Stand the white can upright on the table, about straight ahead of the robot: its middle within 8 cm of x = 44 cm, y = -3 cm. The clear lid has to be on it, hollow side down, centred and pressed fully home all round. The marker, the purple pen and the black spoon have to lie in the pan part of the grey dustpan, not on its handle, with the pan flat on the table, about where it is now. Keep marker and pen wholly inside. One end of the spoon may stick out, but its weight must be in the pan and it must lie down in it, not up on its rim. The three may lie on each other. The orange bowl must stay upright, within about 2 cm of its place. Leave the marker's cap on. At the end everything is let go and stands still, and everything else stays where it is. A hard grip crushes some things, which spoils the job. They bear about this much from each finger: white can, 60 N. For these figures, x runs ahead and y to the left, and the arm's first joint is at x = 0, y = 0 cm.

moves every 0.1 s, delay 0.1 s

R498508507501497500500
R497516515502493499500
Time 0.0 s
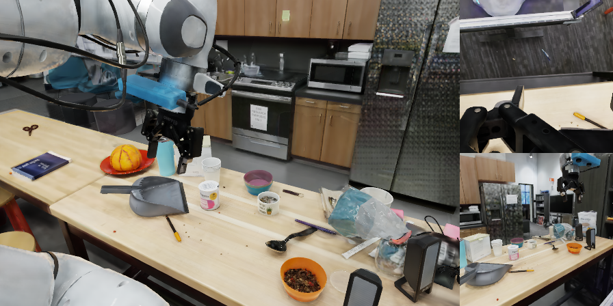C526 R461575384474595483420489559089e432515287

R495527524503489498500
R493535530504486498500
R493539532504484498500
R493540532504483498500
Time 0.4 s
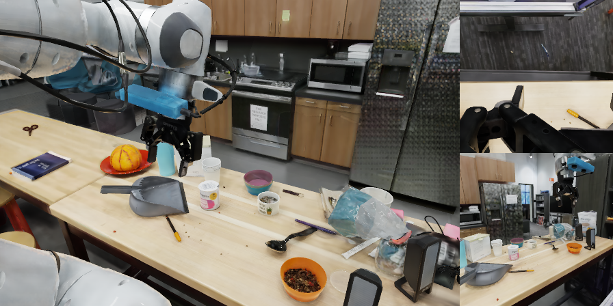C526 R459581391477596484415488551089e434514290

R493539532504483498500
R494538532504483497500
R494537532504483497500
R495537532504483497500
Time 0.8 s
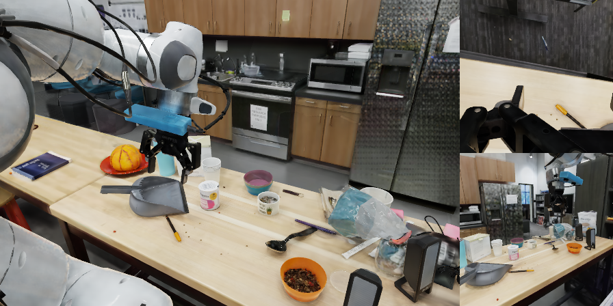C526 R456594402481597485407487534089e438511298

R496537532504483497500
R497538532504483497500
R497538532504483496500
R496538532504483496500
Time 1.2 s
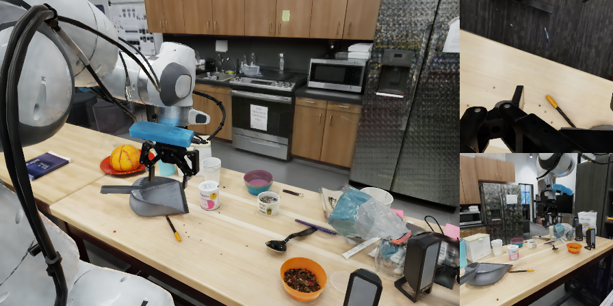C526 R454603411484598486403488521089e440510305

R496538532504482496500
R495538533504482497500
R496537533504483497500
R496537534504483497500
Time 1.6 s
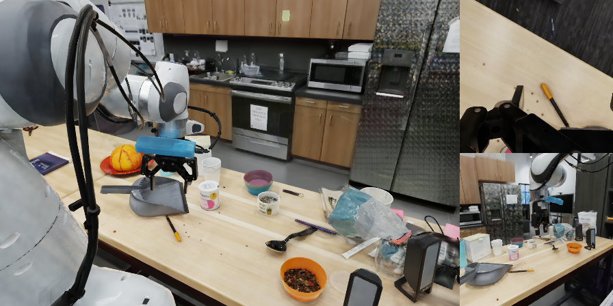C526 R452616421490599489401490502089e443509317

R496536535504483497500
R495535536504482497500
R495535537504482497500
R494535538504482497500
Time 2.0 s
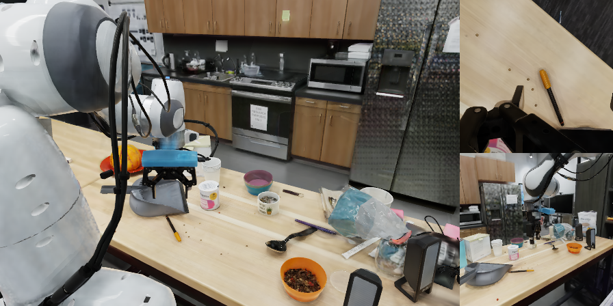C526 R450627430494599492401492486089e445510328

R494535538504483497500
R494536539504483497500
R494536538504483497500
R494534536504483498500
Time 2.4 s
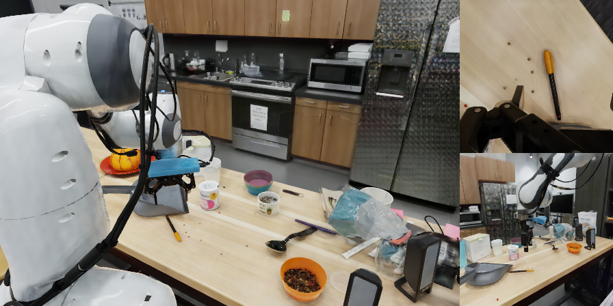C526 R448636439497600495404496472089e447512338

R496526529503487499500
R497523523502490499500
R499520519502492499500
R499518516502493499500
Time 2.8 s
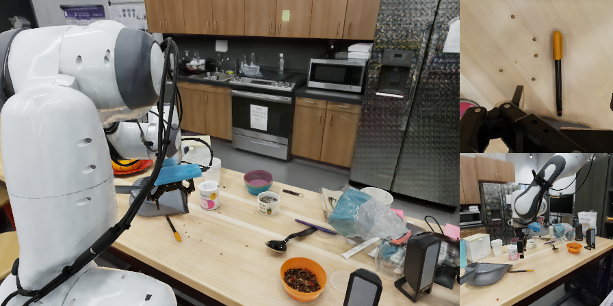C526 R446645446498600497408497461089e449516348

R498516513502494499500
R498513511502494499500
R499511510501495499500
R499509509501495499500
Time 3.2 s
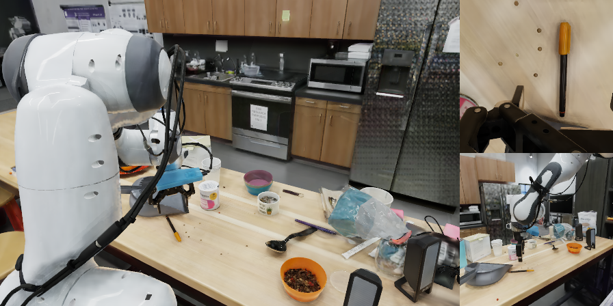C526 R446650448499600498410498457089e450518352

R499509509501496499500
R499509509502496499500
R500508508501496499500
R500506506501497499500
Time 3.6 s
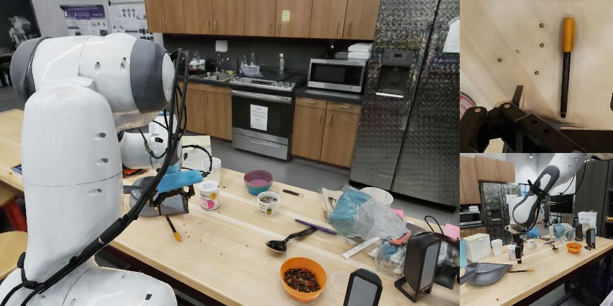C526 R445653450499600499411499455089e450519355

R500503505501497499500
R501501505
R501500504
R501499504
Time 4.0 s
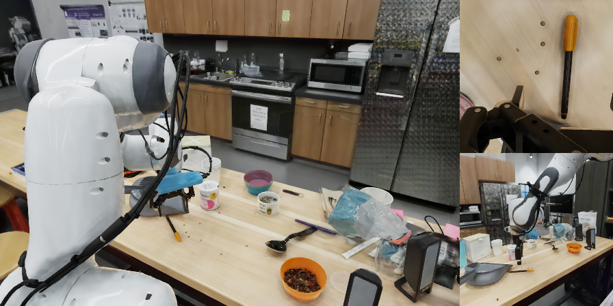C526 R445654450499600499411499455089e450520356

R501500504
R500500503
R500500502
hold
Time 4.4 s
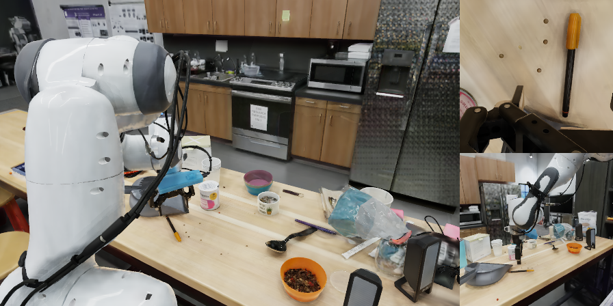C526 R446654451500600500412500453089e450520356

hold
hold
hold
R497511497500500500460
R495520495500500500460
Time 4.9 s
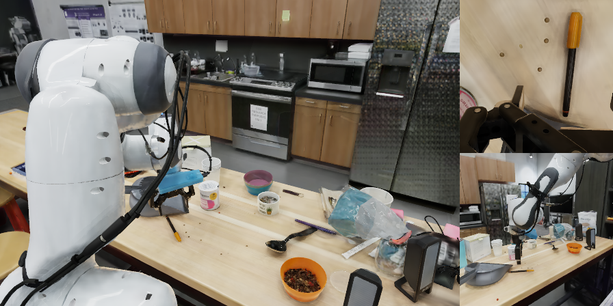C526 R446654452500600500412500453087e451520356

R493527494500500500460
R493528492500500500462
R495519493500501500472
R498515493500502500483
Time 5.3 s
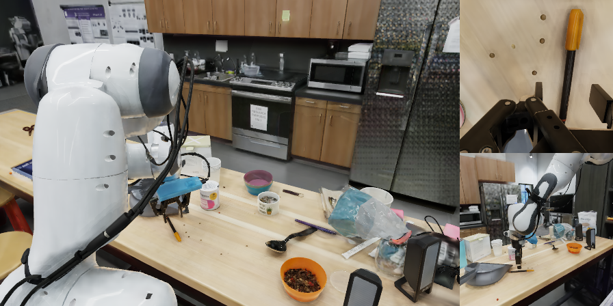C526 R443662451500600500413500450043e451522360

R500511494500503499493
R501510494
R501510494500503499500
R501510494
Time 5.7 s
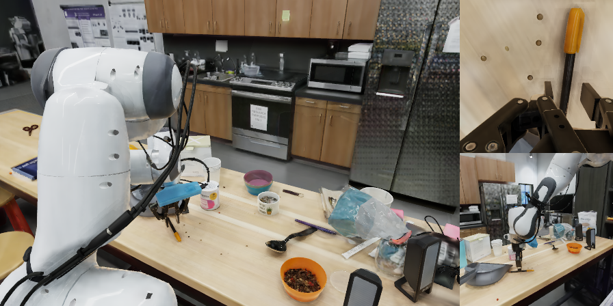C526 R443665451499600500413500450036e451524362

R501510493500503499500
R502510493500503499500
R502507494500503499500
R502505494500503499500
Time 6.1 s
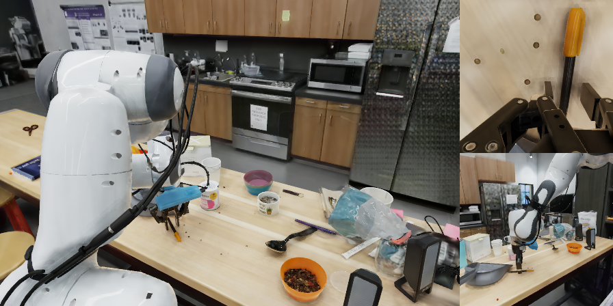C526 R443668450499600500414499450036e452525363

R503502495500503499500
R503500495500503499500
R503500495500503499500
R503500495500503499500
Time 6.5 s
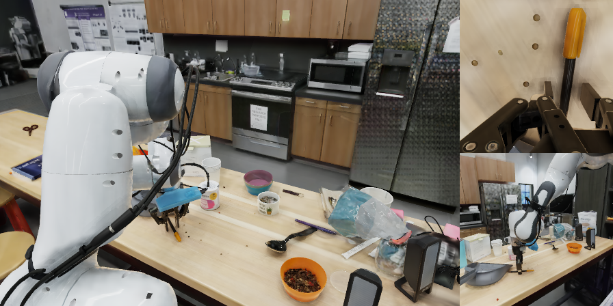C526 R443668450499600500413499450036e452525364

R503500495500503499500
R502500495
R502500495
R502500495
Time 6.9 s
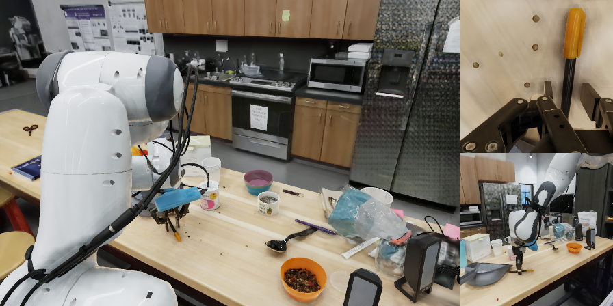C526 R443668450500600500412500452036e451525364

R502500495
R501500495
R501500496
R500500498
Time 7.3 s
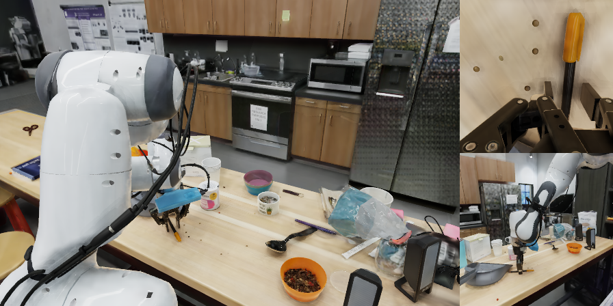C526 R443668449500600500412500452036e451525363

hold
R499500500500500500464
R499500500500500500464
R499500500500500500468
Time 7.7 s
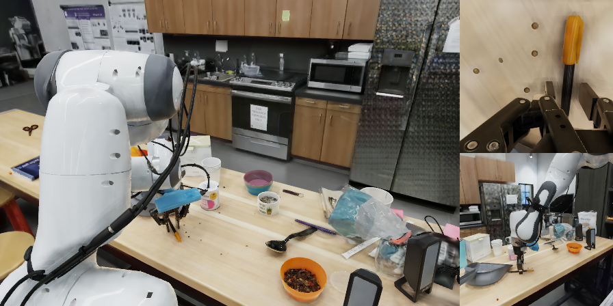C526 R443668449500600500412500452027e451525363

R499498500500500500478
R500498501500500500489
R500498502500500500491
R500498502500500500491
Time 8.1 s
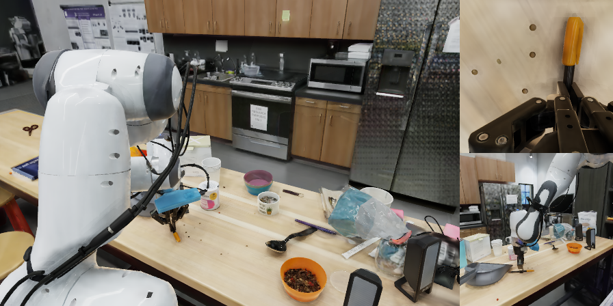C526 R443668448500600500412500452009e451524363

R500498502500500500491
R500498502
R500498502
R500498502
R500498502
R500498502
R500498502
R500498502
R500498502
R500498502
R500498502
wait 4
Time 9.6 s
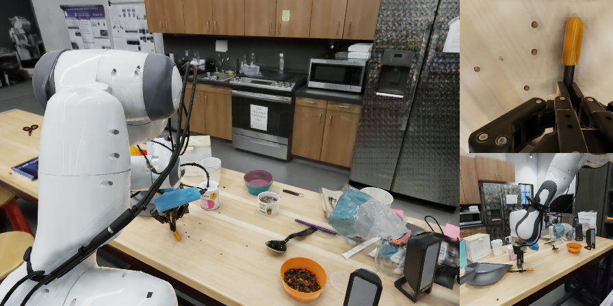C526 R443668449500600500412500452009e451524363

hold
R500490497
R501479495
R500460499
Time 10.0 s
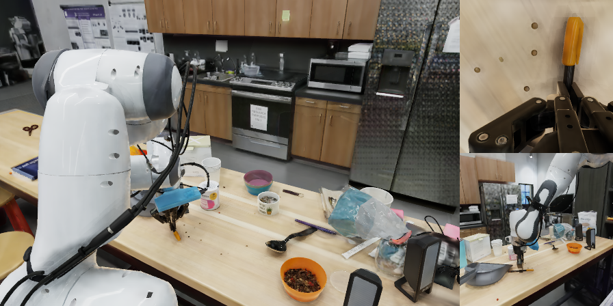C526 R443667449501600500412500452009e451524362

R498444503500502501491
R492448516500504501491
R487458527500505502491
R484473532500505503491
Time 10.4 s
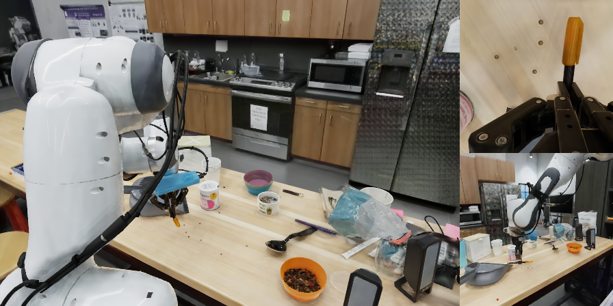C526 R444650452503600500411503454009e449520356

R480489539500506503491
R478499544499507504491
R477506547499507504491
R477510551499506503491
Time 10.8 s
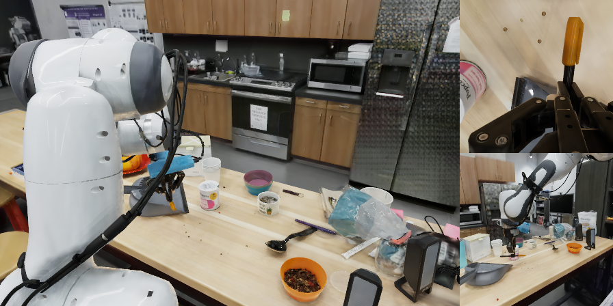C526 R440644462502600501409503459009e449521358

R478511553499506503491
R480511553499506502491
R481511554499506501491
R482512555499506501491
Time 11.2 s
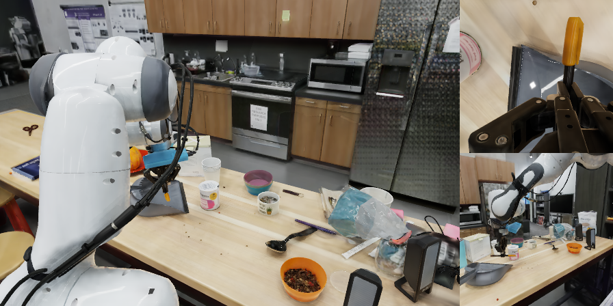C526 R434644473501600500407501464009e448527366

R483513553499506501491
R483524550499506501491
R483534545500505500491
R484541539500504500491
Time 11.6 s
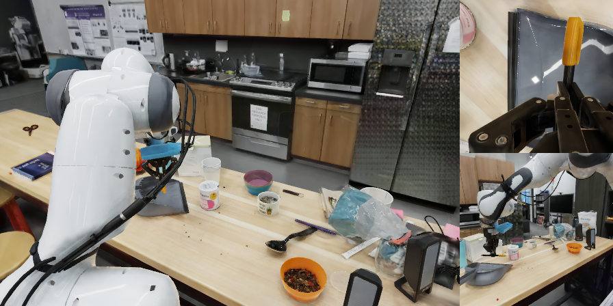C526 R429645487500600500404500471009e446536376

R488536529499503500491
R491535519
R494532511
R496530507
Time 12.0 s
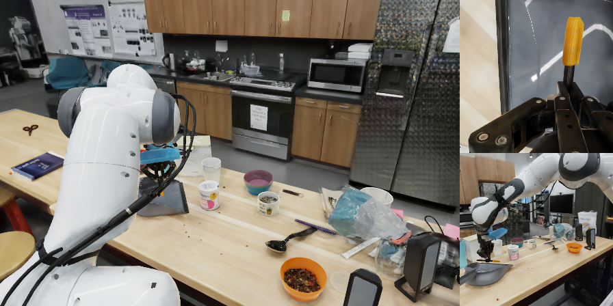C526 R426652492500600500404500473009e445544382

R496528505
R496525505
R496524505
R496523506
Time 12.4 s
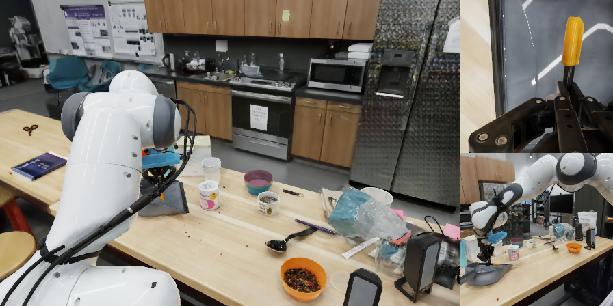C526 R425658492500600497404500473009e445547384

R496523507
R496523507
R496522507
R497519507
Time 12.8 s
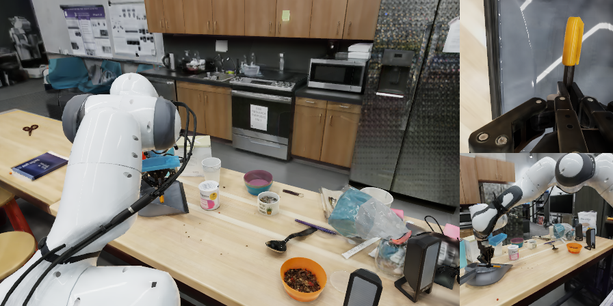C526 R425660492500600497404500473009e444548385

R497516507
R497514507503500500517
R497513507503500500517
R498512505502500500517
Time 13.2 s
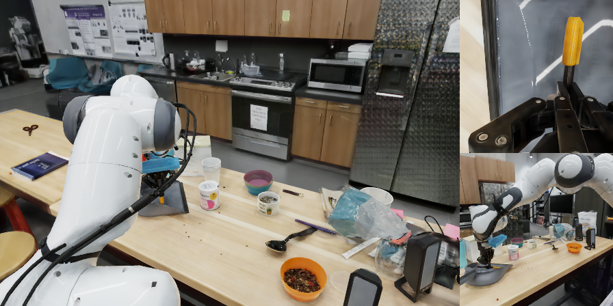C526 R425662492500600498404500473014e444549385

R499509503501500500507
R500504502
hold
R500498501
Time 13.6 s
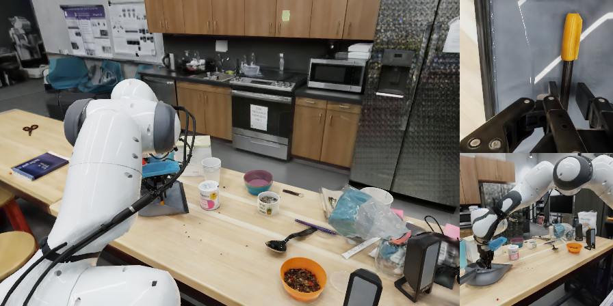C526 R424665493500600500404500473026e444550386

R500498500
hold
R500499498
R500500498
R500500498
R500500498
R500500498
R500500498
R500500498
R500500498
R500500498
R500500498
R500500498
R500500498
R500499498
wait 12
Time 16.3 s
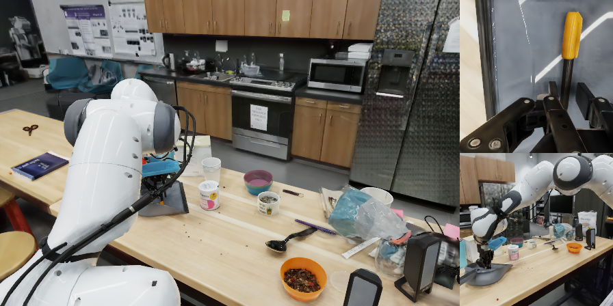C526 R424664493500600500404500473026e444549386

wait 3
R500489500
R500477500
R503455499500502500500
R506437498500504501500
R519433493500511501506
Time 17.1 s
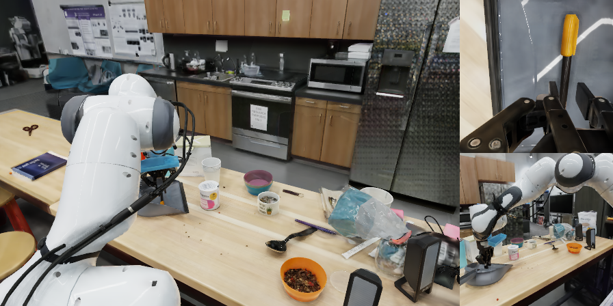C526 R425655493502600500403502475026e444545383

R531436489500517502506
R540456484500521503500
R544474481500523503500
R535490483500519503500
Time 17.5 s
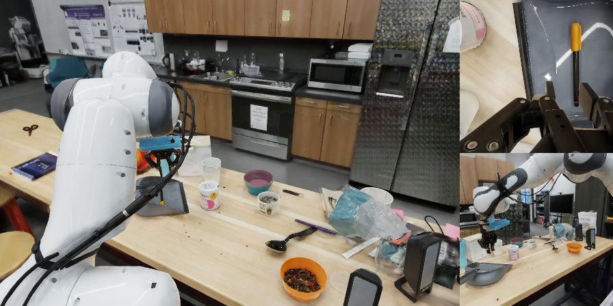C526 R434638491503600500401503490032e446537377

R533499484500519503500
R533502485500521503500
R526502490501518503500
R530501491502519503500
